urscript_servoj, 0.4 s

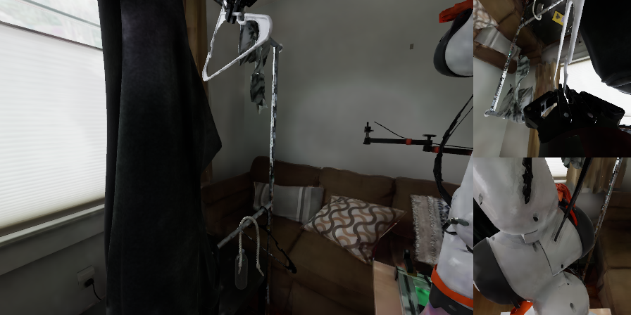R joints -14 -5 45 -65 -36 91 48, 534 169 1095, 66 -34 -67, 45 89 -1, 7. Camera 219 591 840, 57 -80 -19, -82 -58 1
servoj([-0.2446, -0.0920, 0.7821, -1.1333, -0.6256, 1.5842, 0.8348])
rq_move(234)

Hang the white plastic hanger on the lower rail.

servoj([-0.1156, -0.4120, 0.5367, -1.5612, -0.1547, 1.5038, 0.6119])
rq_move(254)
